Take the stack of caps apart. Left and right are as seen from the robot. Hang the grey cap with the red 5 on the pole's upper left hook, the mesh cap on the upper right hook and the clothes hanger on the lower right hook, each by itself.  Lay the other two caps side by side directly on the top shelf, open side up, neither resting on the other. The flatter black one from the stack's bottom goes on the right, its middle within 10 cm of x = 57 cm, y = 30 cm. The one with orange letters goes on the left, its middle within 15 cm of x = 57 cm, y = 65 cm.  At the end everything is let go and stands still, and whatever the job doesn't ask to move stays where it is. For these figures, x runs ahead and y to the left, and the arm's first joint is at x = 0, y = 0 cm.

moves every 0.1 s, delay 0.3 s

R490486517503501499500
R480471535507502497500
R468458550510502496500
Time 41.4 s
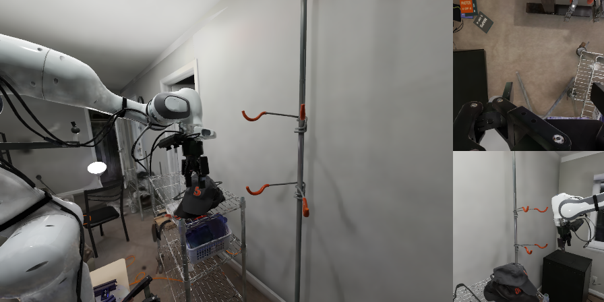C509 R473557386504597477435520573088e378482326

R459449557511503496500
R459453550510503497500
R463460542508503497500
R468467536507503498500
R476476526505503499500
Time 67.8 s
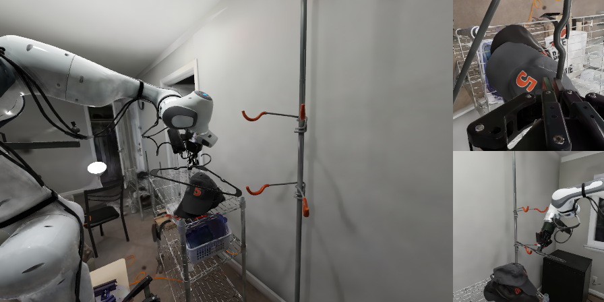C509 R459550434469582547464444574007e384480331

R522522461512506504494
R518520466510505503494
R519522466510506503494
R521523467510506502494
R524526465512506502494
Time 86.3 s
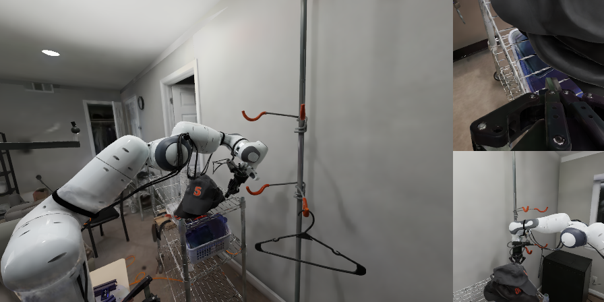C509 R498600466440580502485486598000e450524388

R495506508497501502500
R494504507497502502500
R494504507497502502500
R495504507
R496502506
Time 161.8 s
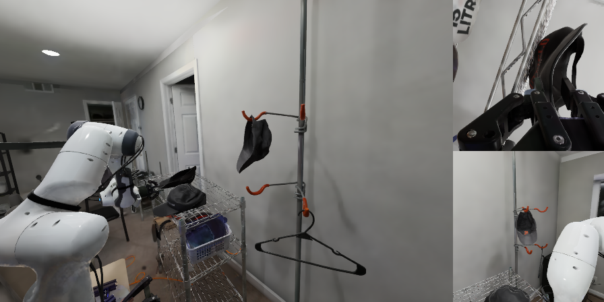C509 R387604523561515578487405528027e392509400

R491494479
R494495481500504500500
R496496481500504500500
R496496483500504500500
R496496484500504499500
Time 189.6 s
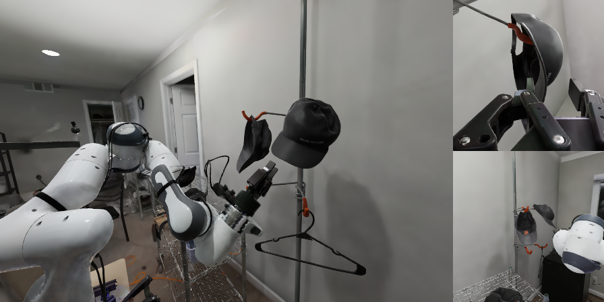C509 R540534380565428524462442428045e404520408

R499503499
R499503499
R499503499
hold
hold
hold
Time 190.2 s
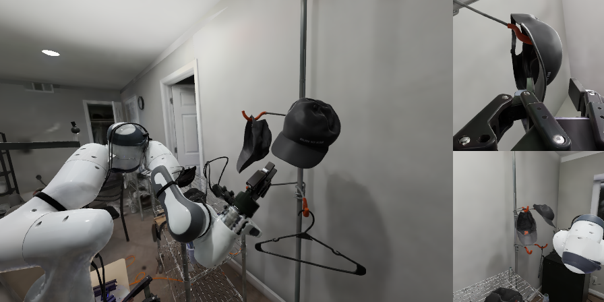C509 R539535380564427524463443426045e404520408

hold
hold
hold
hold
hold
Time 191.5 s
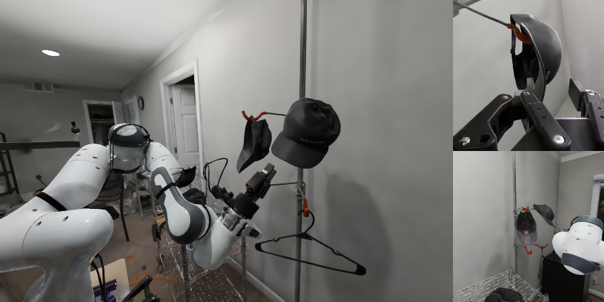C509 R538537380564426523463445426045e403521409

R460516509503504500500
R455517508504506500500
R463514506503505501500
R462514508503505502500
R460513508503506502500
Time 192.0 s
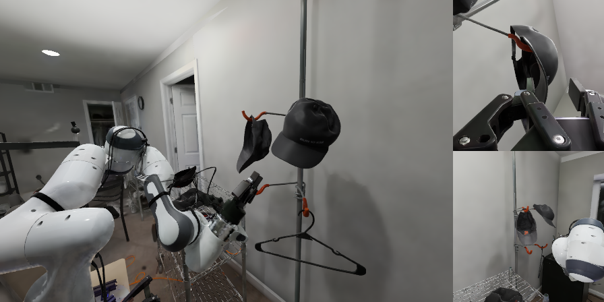C509 R525544384562424519461449423045e397522409

R456515509504506503500
R463512507503505503500
R461512508503505504500
R460511507503506504500
R456513508503506505500
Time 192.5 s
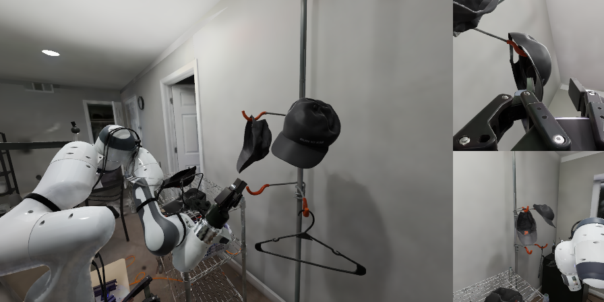C509 R512550389563424514459452422045e388519407

R464510507502505505500
R462511508501505506500
R460511507501505507500
R456513508501506507500
R463510507500505507500
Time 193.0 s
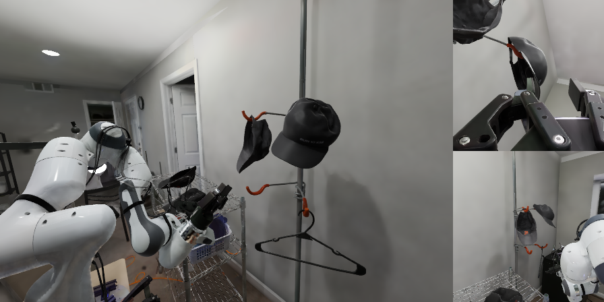C509 R500555393565425509458454422045e380515403

R462510508499504507500
R461510508498504508500
R457511509498504508500
R465509507498504508500
R463509508497503508500e498472470
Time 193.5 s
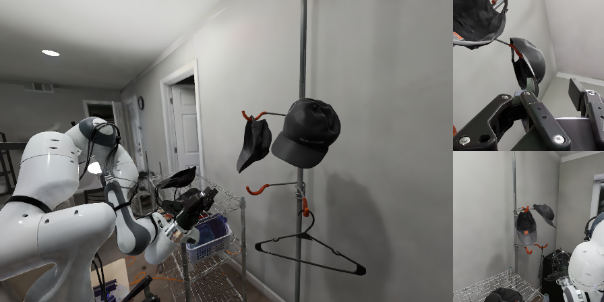C509 R486560397570428506458453422045e373509396

R462510508495503508500
R458512509494503509500
R466509507495503508500
R464509508494502507500
R462510509492501507500
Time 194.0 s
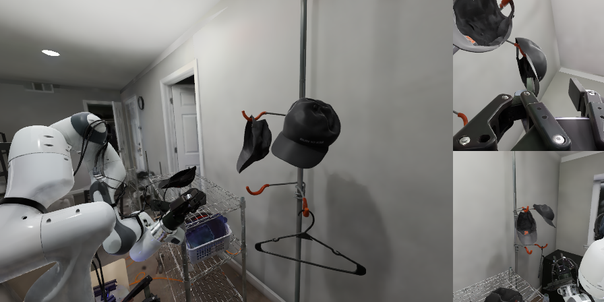C509 R472564402574433506460448424045e369504389

R458512511490501507500
R466509508491501506500
R465510509490500506500
R464511511489500506500
R460513513488500506500
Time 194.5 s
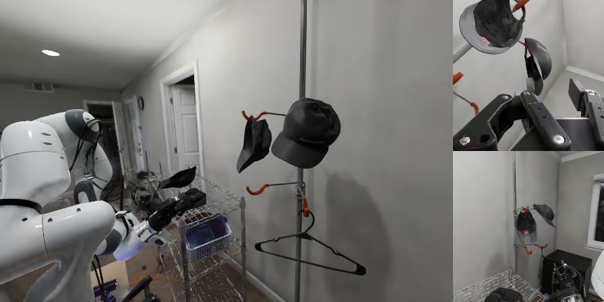C509 R458569407579439510464441428045e366501383

R467510511490500505500e500489483
R466512513489500505500e500490485
R466513514488501505500
R463515516486501506500
R471511513489501505500
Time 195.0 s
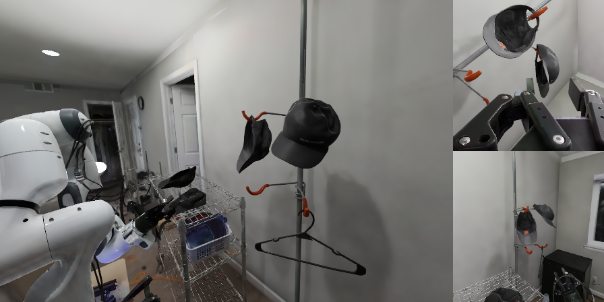C509 R446574412581445518468432434045e362499379

R469513515488501506500
R468515516486501506500
R463520519484500507500
R470518515487500507500
R470520517486500507500
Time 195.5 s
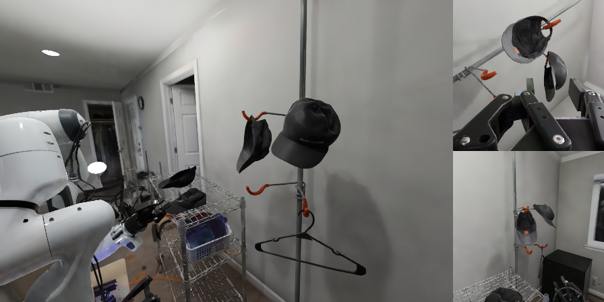C509 R434579417583451525471423443045e361499376

R471521520485500508500
R468524524483500509500
R474520519485500508500
R474521522484499508500
R475524526482499508500
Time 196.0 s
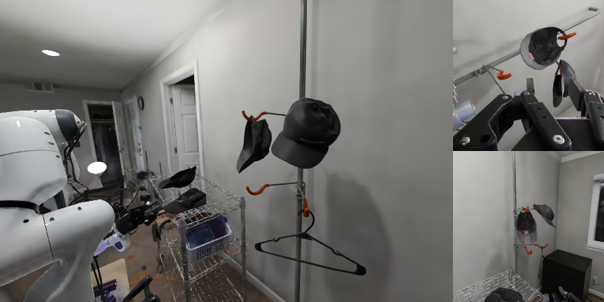C509 R422586425586460532477414455045e359498374

R473527530481499509500
R474529537479498510500e509495501
R477529541479497510500e511496504
R483528542479497509500
R491521532484497507500
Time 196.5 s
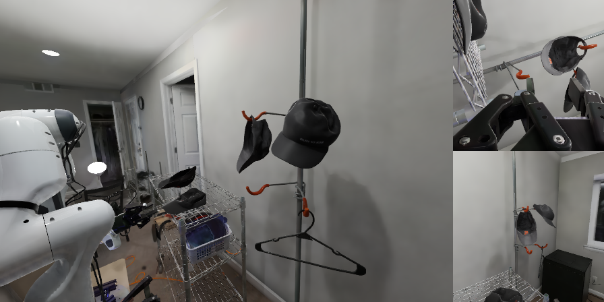C509 R413594433590474536485406469045e359498373

R495519529485497506500
R496518525486496505500
R495518524486496505500
R496516522487496504500
R496515520489496503500
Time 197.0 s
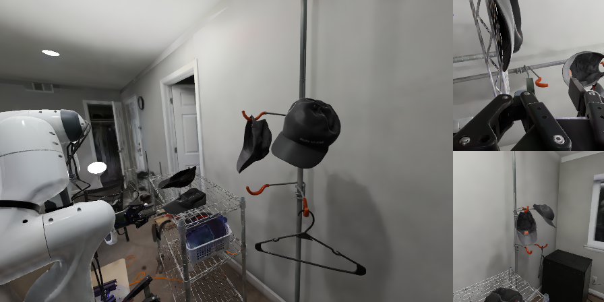C509 R409601444591488539494402484045e361498375

R496513518490496503500
R497513516490496502500
R497513515490496502500
R497513515490496502500
R497513515491495502500
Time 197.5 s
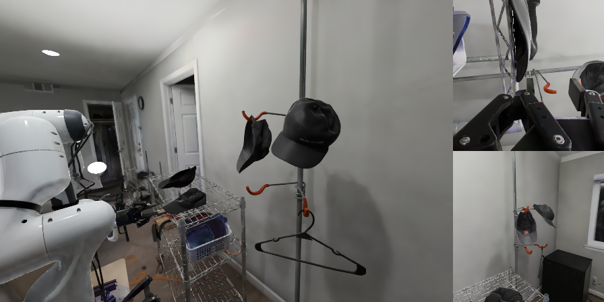C509 R408604449591494540497400491045e363498377

R497511513492495501500
R498510510493496501500
R498509508493496500500
R498509507493496500500
R498509507494496500500
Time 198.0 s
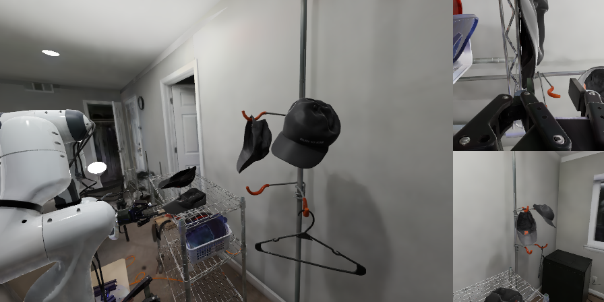C509 R408605451591497541499400494045e364498377

R498509506494496500500
R499507505495497500500
R500505503497498500500
R500502501
hold
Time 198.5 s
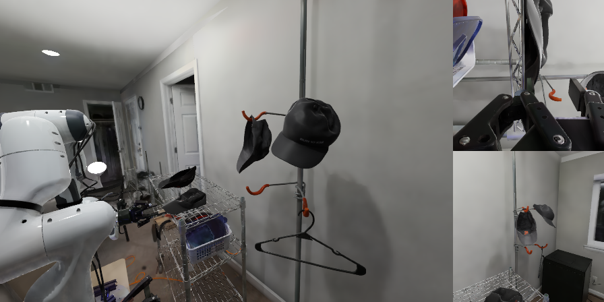C509 R407607453590499543500400498045e364498378

hold
R499499498
R499499498
R499499498
R499499499
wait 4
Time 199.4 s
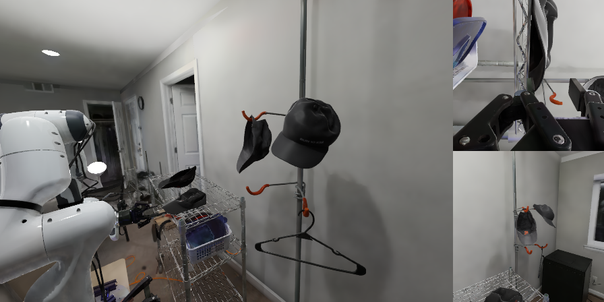C509 R407608453590500544500400500045e363498378

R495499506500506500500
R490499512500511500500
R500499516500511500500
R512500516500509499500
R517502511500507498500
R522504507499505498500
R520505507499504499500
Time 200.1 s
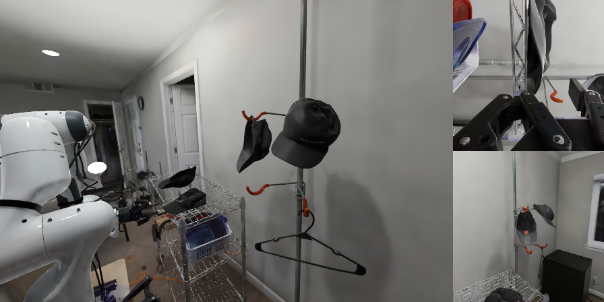C509 R406606457592501540501400499045e363499379

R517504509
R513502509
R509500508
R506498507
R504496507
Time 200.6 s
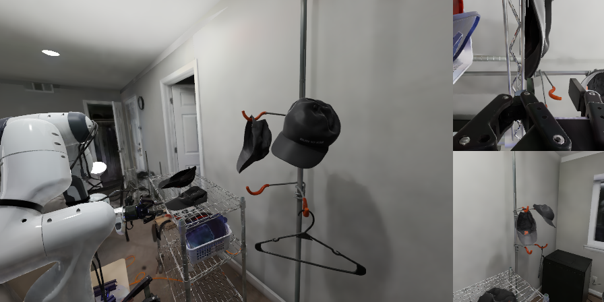C509 R413606458593499536499400499045e364500381

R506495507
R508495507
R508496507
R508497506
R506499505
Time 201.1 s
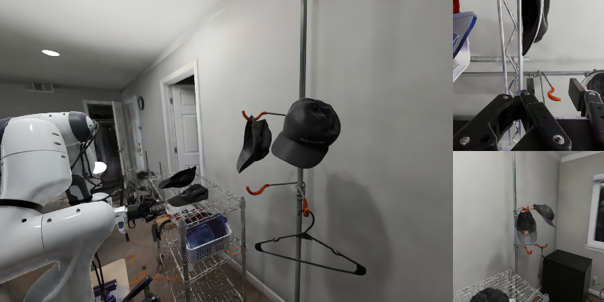C509 R415605459593498536499400498045e364500381

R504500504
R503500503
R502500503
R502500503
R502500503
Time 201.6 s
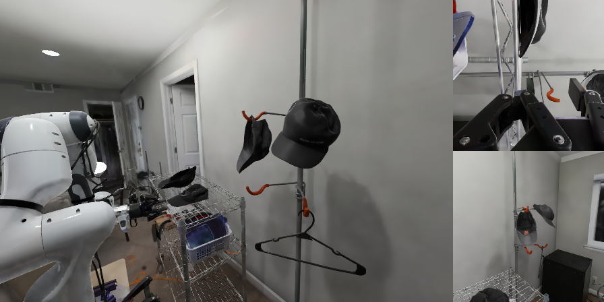C509 R416604460593498536499400499045e365499381

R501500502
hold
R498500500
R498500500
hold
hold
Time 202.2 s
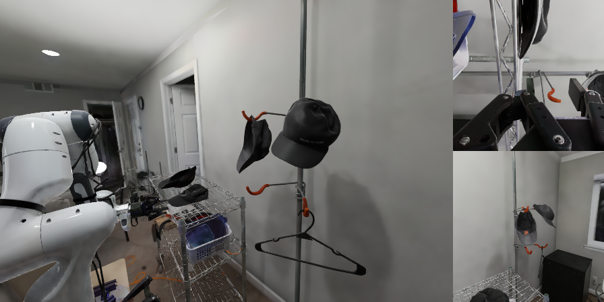C509 R417604461594500535500400500045e367499381

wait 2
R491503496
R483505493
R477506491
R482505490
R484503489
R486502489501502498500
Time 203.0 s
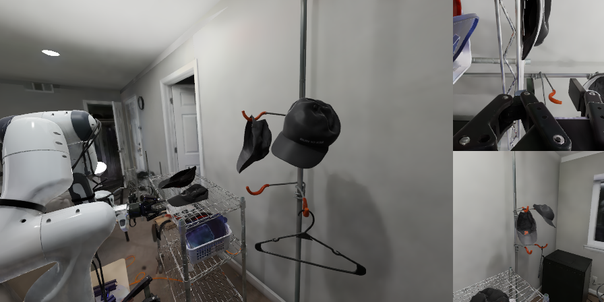C509 R414605461593501537501400501045e366499381

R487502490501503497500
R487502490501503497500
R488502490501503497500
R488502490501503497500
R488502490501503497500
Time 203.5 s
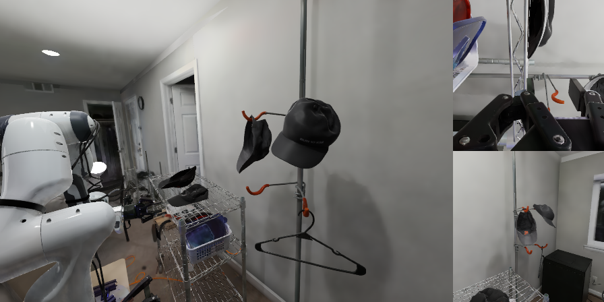C509 R409606459593503538502400501045e365499380

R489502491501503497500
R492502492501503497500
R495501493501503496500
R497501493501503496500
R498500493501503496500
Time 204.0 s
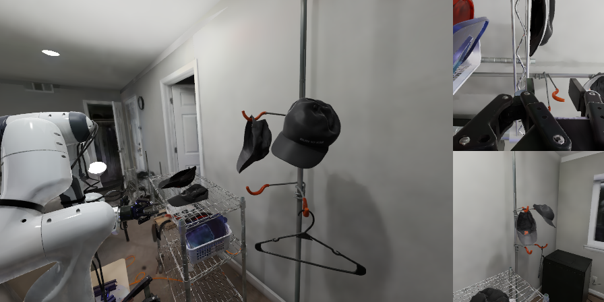C509 R405607458593503538503400501045e364499380

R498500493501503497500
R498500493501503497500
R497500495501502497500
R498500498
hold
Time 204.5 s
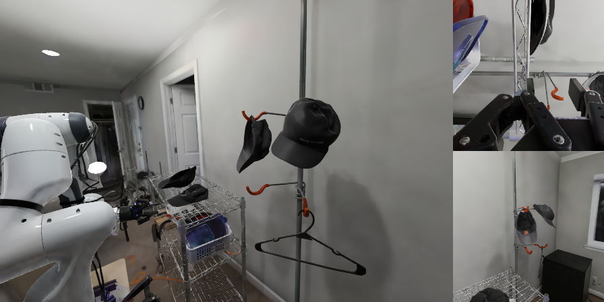C509 R405607457593502536501400501045e363500380

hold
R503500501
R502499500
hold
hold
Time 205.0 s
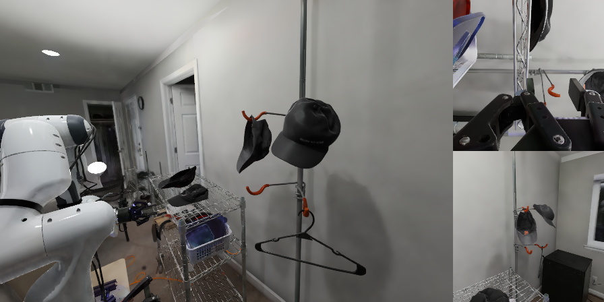C509 R405607456594499535499400501045e361502381

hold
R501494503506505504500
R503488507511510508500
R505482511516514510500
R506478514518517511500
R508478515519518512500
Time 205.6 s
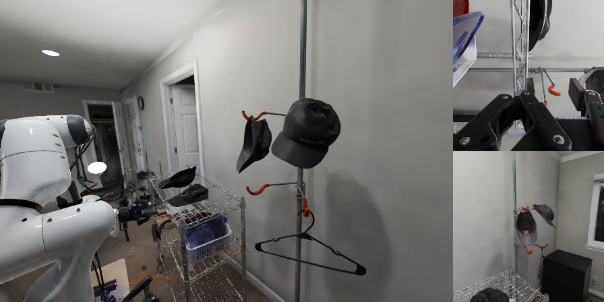C509 R405607457595500532501400497045e361502381

R510479514519518513500
R512481514519518513500
R513481514519518512500
R514482514519519512500
R514482515519519511500
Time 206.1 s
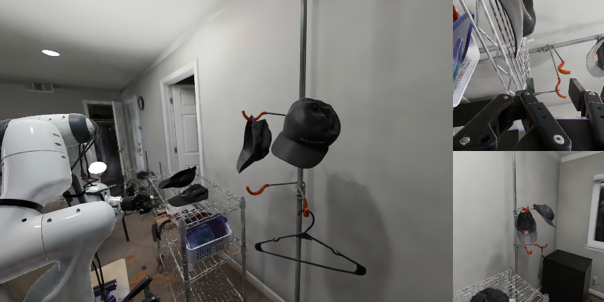C509 R406600461599507514511403476045e363501382

R515484515519519511500
R516484516520519511500
R518486516520519511500
R520487516520519511500
R521489517519519511500
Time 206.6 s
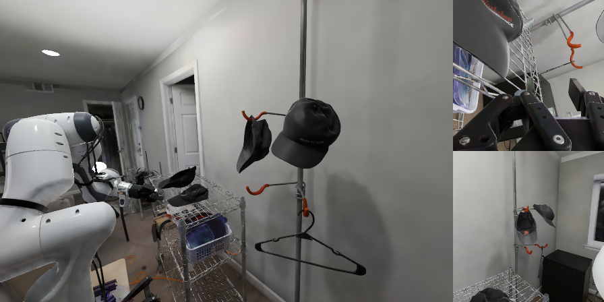C509 R411593467597522493516415450045e368500384

R522490518519519511500
R523492520520519511500
R524494521520519510500
R525497523520519510500
R526499524520519510500
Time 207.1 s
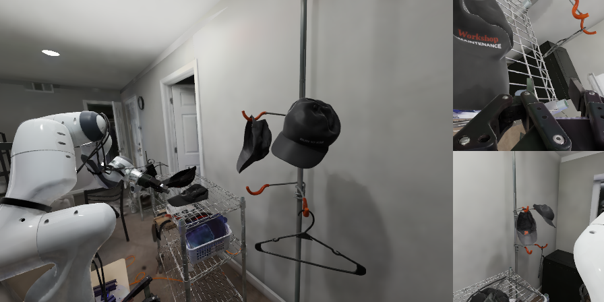C509 R418588472590538478512431429045e373500387

R527501526520519510500
R528502527520519510500
R528503527520519509500
R529503528520519509500
R529504528520519509500e525510516
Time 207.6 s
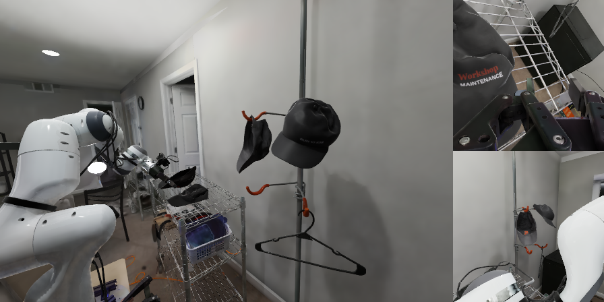C509 R426585478577555468500450414045e379501390

R530504528520520509500e526510516
R531505528520520509500
R531505528519520509500
R530506529519520509500
R530507529519520509500
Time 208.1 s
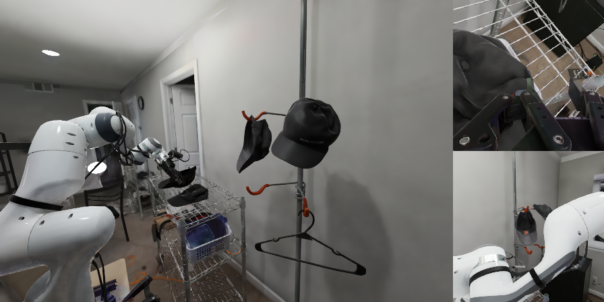C509 R436584485561572466483469406045e387502394

R531508529519520509500
R532509529519520509500
R533509528518521509500
R534510528518521509500
R534511528518521509500
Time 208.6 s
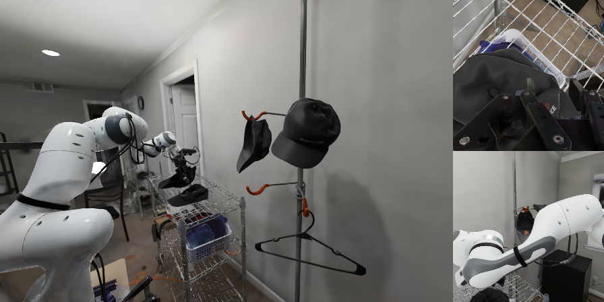C509 R446585493542585470463486408045e395505397

R534513529518521509500
R534514528517522510500
R534515527516522510500
R534517527516522510500
R534518527516522510500
